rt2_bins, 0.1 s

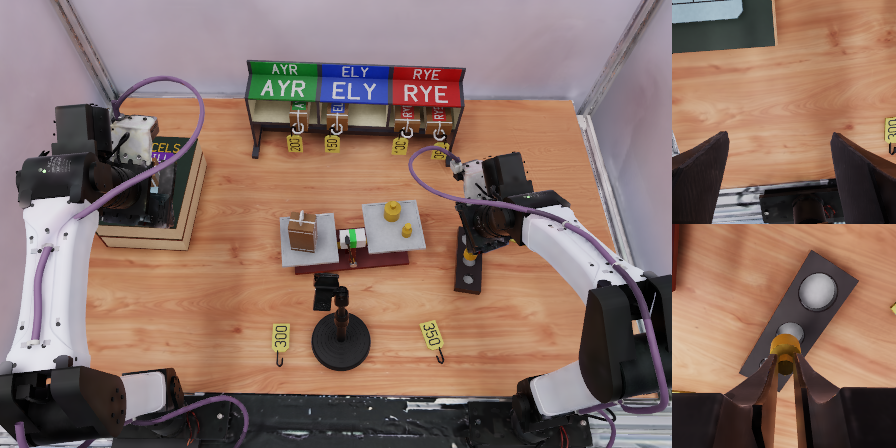R 312 -233 86, 42 17 -89, 38 -93 0, 12. L 268 329 247, 51 -5 -86, -12 -99 -1, 74. Camera -164 16 965, 50 1 -86, 2 -100 0

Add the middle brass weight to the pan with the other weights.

0 129 139 141 127 128 127 255 128 128 128 128 128 128 49
